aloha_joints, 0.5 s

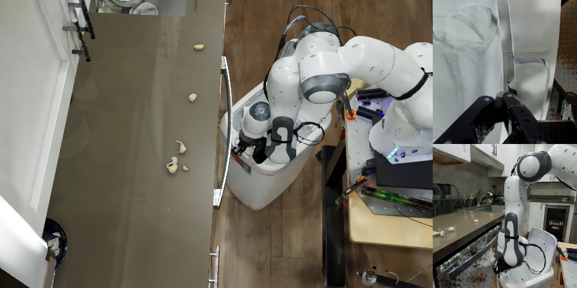R joints 6 57 -5 -128 7 191 39, 476 -32 -356, 11 -9 -99, 67 74 0, 42. Camera 525 849 1403, 3 -45 -89, -100 -8 1
[0.106, 0.988, -0.088, -2.234, 0.124, 3.337, 0.681, 0.48]

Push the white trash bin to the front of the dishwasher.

[0.211, 0.978, -0.072, -2.337, 0.086, 3.436, 0.591, 0.02]
